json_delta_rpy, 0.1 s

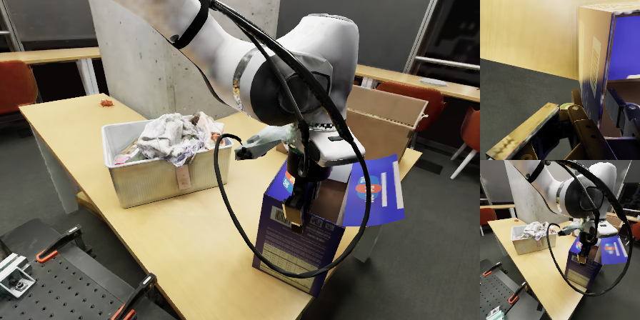R 549 -353 199, -1 -7 -100, 100 3 -1, 31. Camera 170 -432 549, 74 44 -52, 54 -84 6

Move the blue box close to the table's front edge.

{"arm": {"position": {"x": 0.3, "y": -0.2, "z": -0.1}, "grip": 0.00}}
